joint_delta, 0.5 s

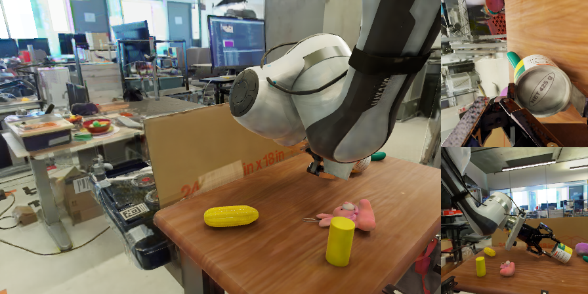R joints 42 55 -40 -109 -40 134 46, 582 -142 55, 1 -87 -48, 0 48 -88, 65. Camera 264 424 285, 77 -55 -33, -59 -81 -2

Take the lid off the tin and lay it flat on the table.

R498508522514514486498460
